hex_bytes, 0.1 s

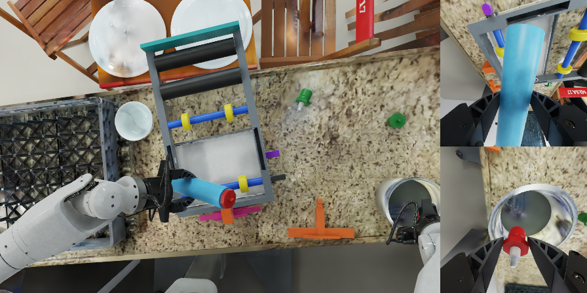R 443 944 -195, 25 97 6, -20 0 98, 45. L -173 857 -108, 59 81 0, 1 0 100, 53. Camera 1101, -12 99 0, 99 12 0

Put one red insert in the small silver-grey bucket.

800800800800800800FA08007F3808800800800E18
